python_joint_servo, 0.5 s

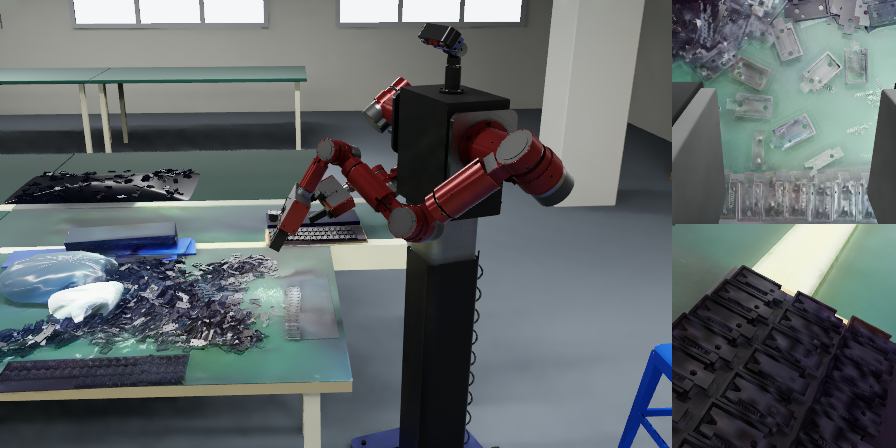R joints 51 -91 77 115 -49 -15 -154, 280 -428 94, 91 2 -41, 14 -95 28, 78. L joints -132 -118 145 -74 -1 98 -43, 519 56 196, 46 -15 -87, -31 -95 0, 33. Camera 953 1674 855, -33 -88 -34, -94 35 0
right.servo_j([0.890, -1.585, 1.341, 2.012, -0.858, -0.259, -2.694])
right.gripper.move(0.078)
left.servo_j([-2.300, -2.057, 2.530, -1.296, -0.015, 1.706, -0.758])
left.gripper.move(0.033)

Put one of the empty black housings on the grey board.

left.servo_j([-2.220, -2.065, 2.373, -0.948, 0.063, 1.325, -0.548])
